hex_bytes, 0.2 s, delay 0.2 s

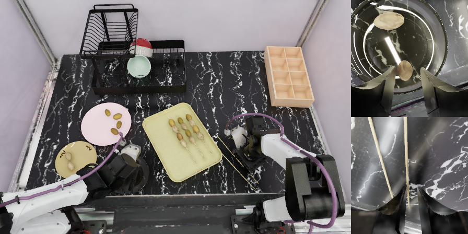R 261 942 360, -9 99 15, 82 -1 57, 17. L -177 920 308, 21 83 51, 93 -1 -36, 38. Camera 956, -1 85 53, 100 1 0

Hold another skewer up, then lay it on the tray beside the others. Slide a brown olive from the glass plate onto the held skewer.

800800800800800800CF37FA8007FE8077FA8008D8
